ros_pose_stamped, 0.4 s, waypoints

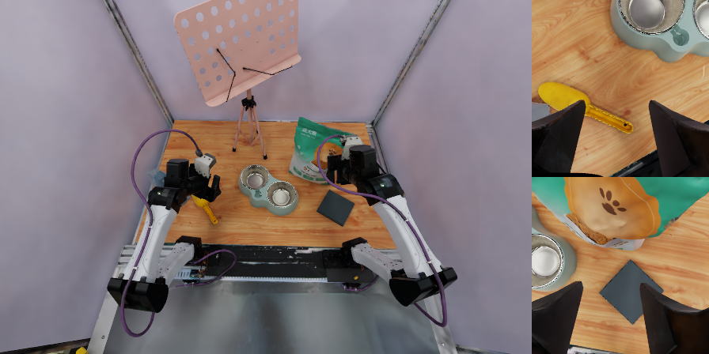R 259 -238 248, 76 13 -64, 17 -99 0, 63. L 223 236 188, 63 -39 -68, -49 -87 5, 71. Camera -177 9 941, 51 2 -86, 2 -100 -1
right_pose: {position: {x: 0.2589, y: -0.2383, z: 0.2480}, orientation: {x: -0.903, y: -0.076, z: -0.422, w: 0.035}}
right_gripper: {position: 0.0635}
left_pose: {position: {x: 0.2233, y: 0.2359, z: 0.1879}, orientation: {x: 0.888, y: -0.220, z: 0.383, w: 0.125}}
left_gripper: {position: 0.0715}

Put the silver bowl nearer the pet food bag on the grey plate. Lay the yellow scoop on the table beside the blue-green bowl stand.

right_pose: {position: {x: 0.2552, y: -0.1783, z: 0.2357}, orientation: {x: -0.892, y: -0.160, z: -0.423, w: 0.015}}
right_gripper: {position: 0.0530}
left_pose: {position: {x: 0.2205, y: 0.2497, z: 0.1676}, orientation: {x: 0.912, y: -0.118, z: 0.384, w: 0.083}}
left_gripper: {position: 0.0643}
